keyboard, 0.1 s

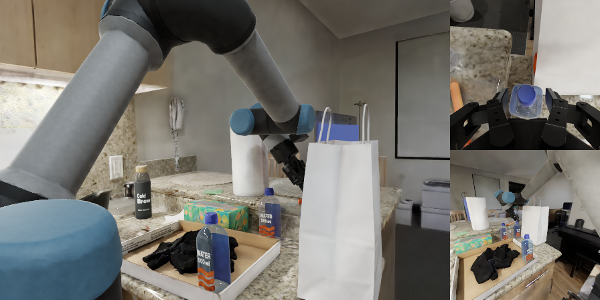R 244 172 803, 48 82 -31, -54 -1 -84, 50. Camera 366, 0 6 100, 100 3 0

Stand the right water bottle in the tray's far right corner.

> f3 x4
